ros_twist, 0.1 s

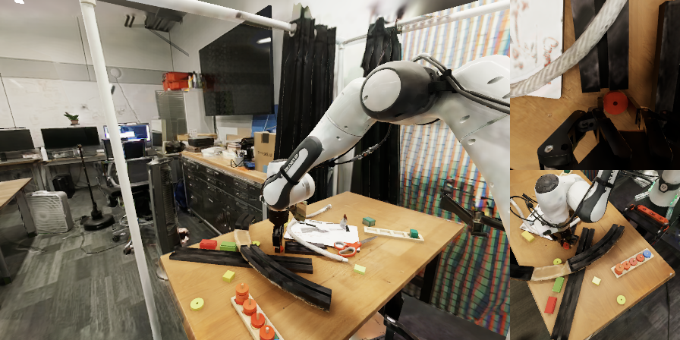R 619 -136 15, -1 -1 -100, -51 86 0, 36. Camera 134 463 518, 69 -68 -24, -71 -71 -3

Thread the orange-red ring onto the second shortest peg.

twist: {linear: {x: -0.002, y: 0.000, z: 0.025}, angular: {x: 0.00, y: 0.00, z: 0.00}}
gripper: {position: 0.000}
